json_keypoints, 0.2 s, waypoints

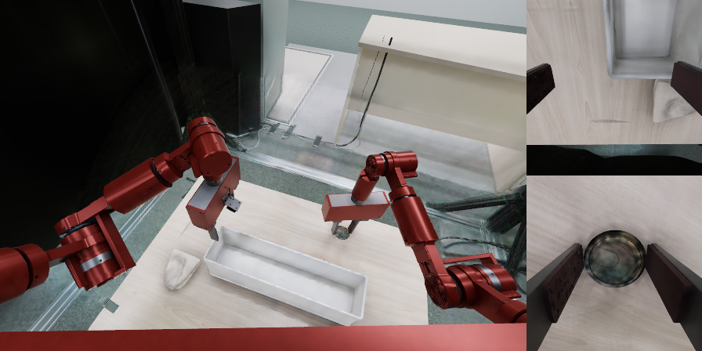R 504 -256 13, 1 1 -100, 6 -100 -1, 48. L 462 103 146, 0 0 -100, -93 37 0, 94. Base. Camera 111 3 727, 66 -1 -75, -1 -100 0
{"right": {"points": [502.9, -256.8, 132.5, 502.3, -222.2, 12.7, 506.2, -290.1, 12.4]}, "left": {"points": [461.6, 102.8, 265.7, 409.2, 123.7, 145.5, 515.0, 81.8, 146.0]}, "base": [0.0, 0.0, 0.000]}

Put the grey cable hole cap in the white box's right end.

{"right": {"points": [501.9, -256.9, 135.3, 502.5, -244.0, 15.4, 503.9, -268.3, 15.3]}, "left": {"points": [461.6, 102.7, 265.7, 409.1, 123.7, 145.4, 515.1, 81.7, 145.9]}}
